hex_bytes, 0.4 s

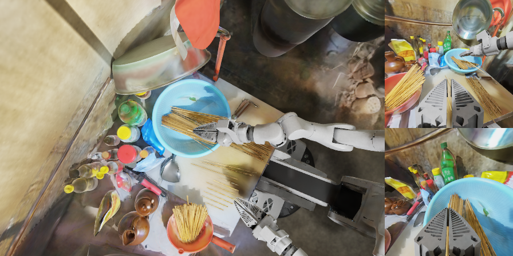R 20 1216 70, -82 57 7, 23 23 95, 2. L 186 1174 -215, -64 46 61, 65 -8 75, 11. Camera 1379, 0 100 7, 100 0 0

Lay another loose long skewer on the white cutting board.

6AA6906E180F826815FFF800800800800800800E71
